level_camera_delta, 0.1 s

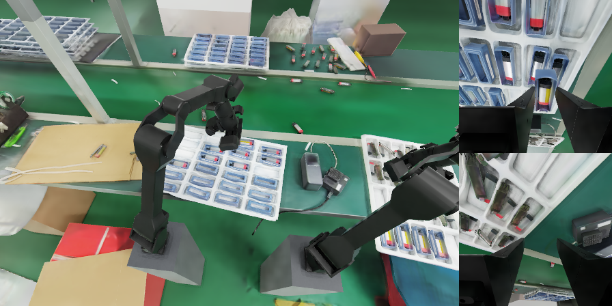R 526 588 355, -18 93 33, -91 -3 -41, 44. L 36 614 482, 34 94 -7, 14 2 99, 23. Camera 700, 0 82 57, 100 0 0

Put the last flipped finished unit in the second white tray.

R444494549500479500501 L524500479499498499490
